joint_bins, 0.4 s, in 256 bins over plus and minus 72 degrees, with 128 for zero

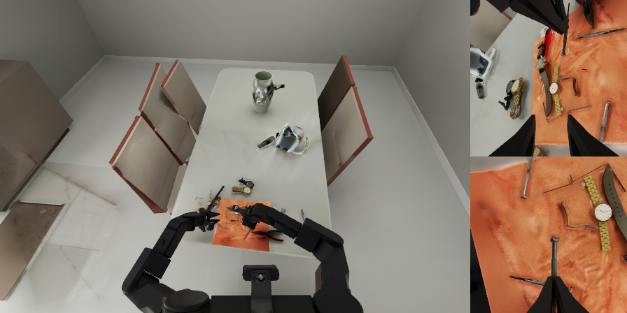R joints -49 17 67 -84 -52 11 71, 440 32 78, 12 36 -93, 94 -35 -1, 4. L joints 28 -41 -33 88 -27 -45 28, 458 172 101, 35 -82 -46, -69 10 -71, 29. Camera -53 43 1200, 64 3 -77, 1 -100 -3

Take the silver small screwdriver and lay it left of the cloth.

122 125 134 134 124 137 123 0 128 130 128 129 128 127 125 76
